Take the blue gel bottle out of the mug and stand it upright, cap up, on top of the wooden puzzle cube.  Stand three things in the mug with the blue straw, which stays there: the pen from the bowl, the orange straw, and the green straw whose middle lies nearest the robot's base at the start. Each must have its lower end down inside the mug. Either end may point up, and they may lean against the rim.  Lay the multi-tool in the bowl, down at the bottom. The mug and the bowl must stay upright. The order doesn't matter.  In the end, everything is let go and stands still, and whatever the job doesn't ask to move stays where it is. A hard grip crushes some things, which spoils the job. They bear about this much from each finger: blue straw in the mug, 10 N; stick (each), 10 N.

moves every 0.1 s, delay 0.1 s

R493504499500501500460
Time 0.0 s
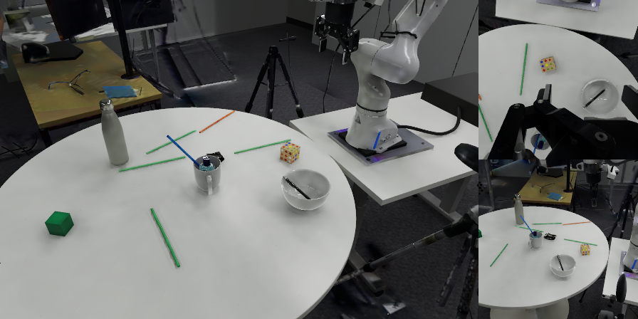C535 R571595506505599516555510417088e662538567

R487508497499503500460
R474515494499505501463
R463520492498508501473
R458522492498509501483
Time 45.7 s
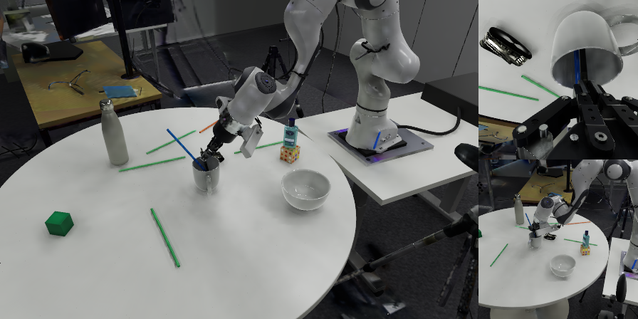C535 R473669487447583519470502405009e583547526

R499505495
R499505495498499500514
R499505496499499500513
R499503497499499500512
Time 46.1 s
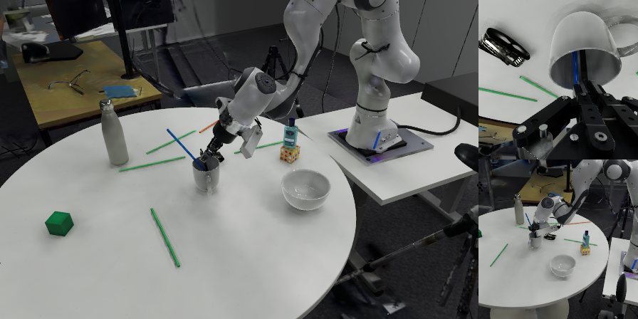C535 R473670486447583517470501404018e583547525

R499502498
hold
hold
hold
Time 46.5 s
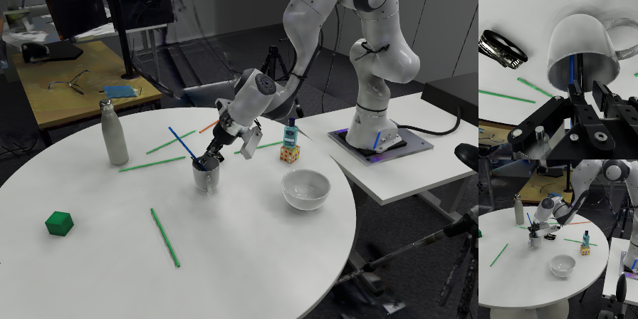C535 R473670485447583516471500404022e583547525

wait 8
R504494499
R508489498
R517475499500499499500
R525462500499498498500
R525466518499493493500
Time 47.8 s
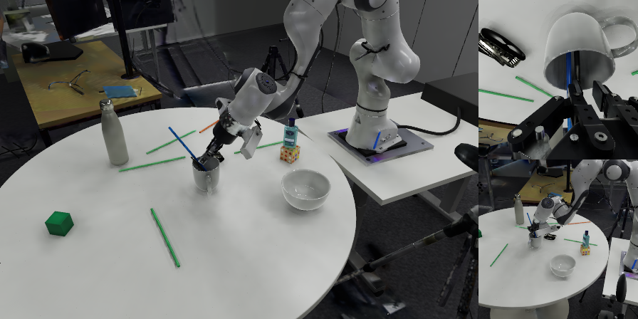C535 R473667483445582515472499404022e584546527

R525475537499489488500
R521486547499488487500
R516495552498485486500
R515500551498484485500
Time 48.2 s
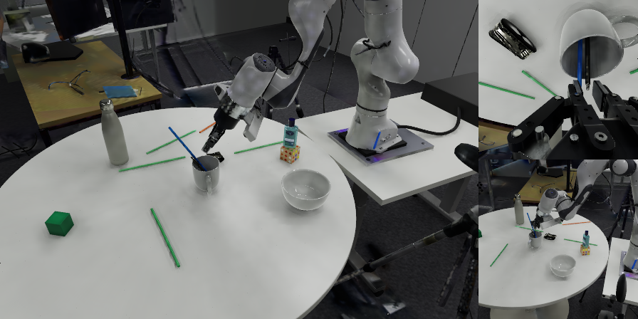C535 R475662494453588509481500402022e587541533

R514502544498484486500
R513502542499484486500
R512502542499483486500
R512502539500484487500
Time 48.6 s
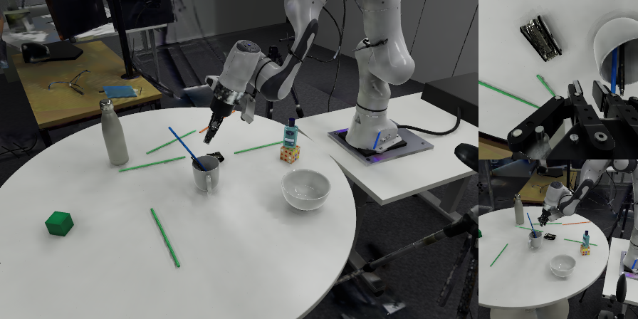C535 R475664507464593502496500400022e586540541

R512503542501483486530
R512505542501483485530
R511504537501484485527
R507504537501483485517
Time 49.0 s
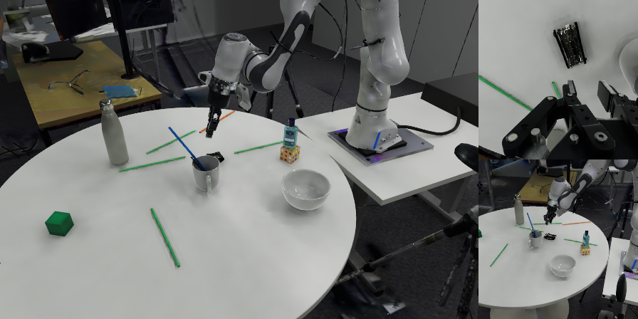C535 R476666522475597499510502401045e585540547

R504506537501482485507
R502507532500484485500
R500510533500484485500
R499511533501483484500
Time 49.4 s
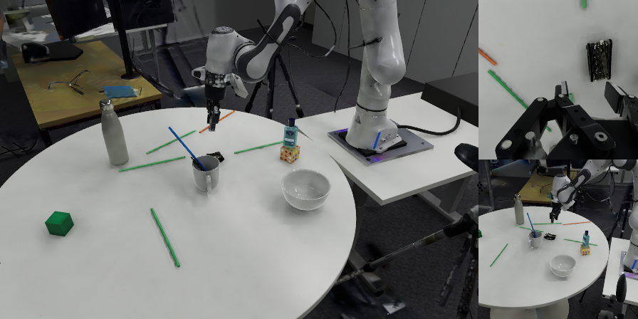C535 R476667536488599501525504403052e583542552

R499510530500484485500
R497510532501483485500
R497511536502483485500
R496510535503484486500
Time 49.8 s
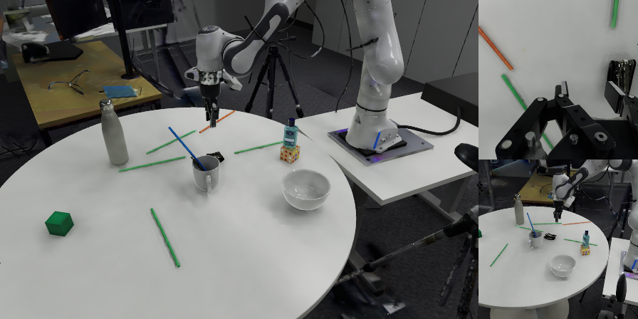C535 R475670547500600503539503408052e577546556

R496511537504483486500
R495512539504482486500
R496511536504483487500
R495511538505483487500
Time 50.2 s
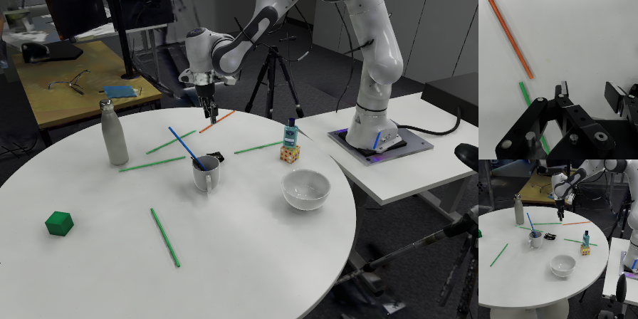C535 R474674560511599510552503415052e571551558

R495512540505483487500
R496511536505484487500
R495513537506484487500
R495514536506484488500
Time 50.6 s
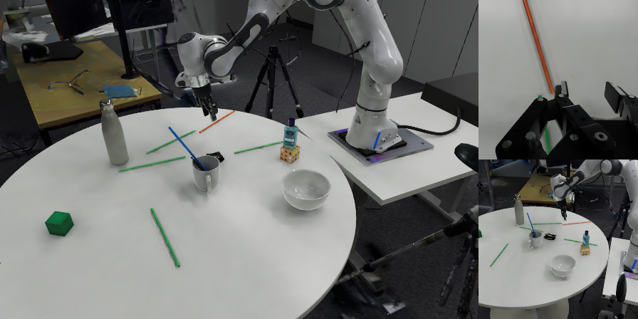C535 R473678573519596520564503423052e566557560

R495513533506484488500
R497509521504488491500
R497508515503490492500
R498507512503491492500
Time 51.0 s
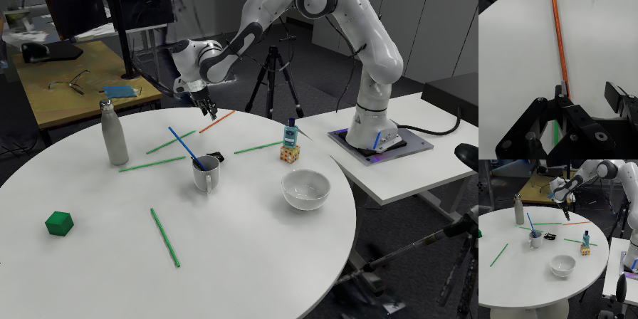C535 R471683582523593529572503431052e561563562

R499506511503491492500
R500506510502492493500
R500505508502493494500
R501504507501493494500
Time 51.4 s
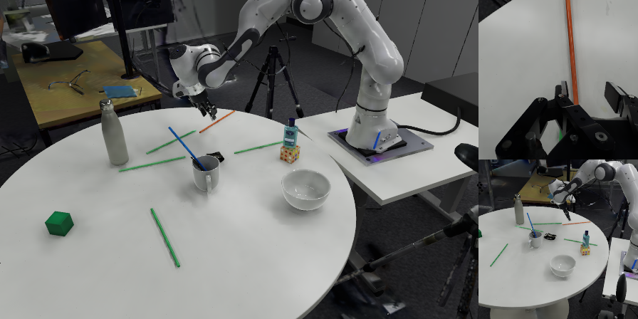C535 R470686586524591534577503436052e559566561

R502501503500495495500
R502501501500495495500
R503502500500496495500
R503504499500496495500
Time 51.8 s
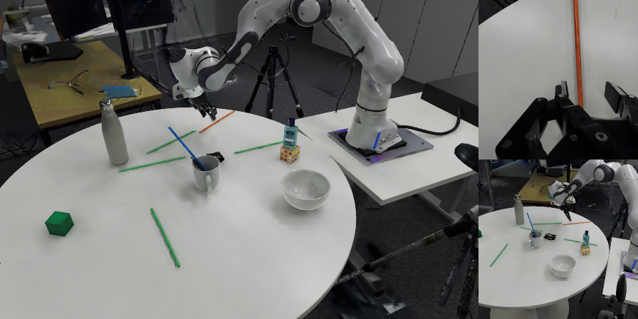C535 R470687588525590536578503438052e558568561

R503504498500496495500
R503501498500497495500
R502499498499497496500
R502497498499497496500
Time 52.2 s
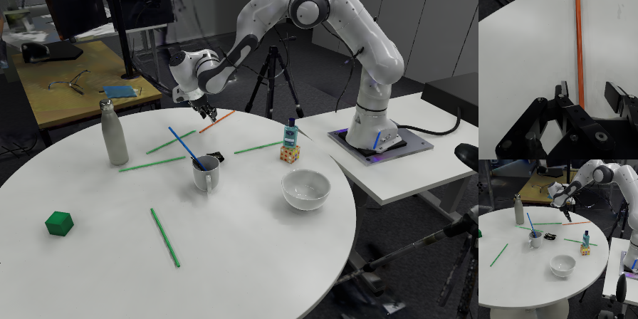C535 R470689588525589537579503439052e557569561

R503496498499498496500
R503496498499498496500
R503497497499498497500
R502498497
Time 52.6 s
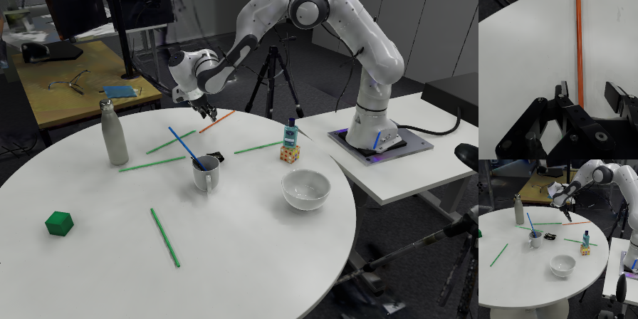C535 R470688588526589538580501441052e557570561

R502500497
R501500498
hold
hold
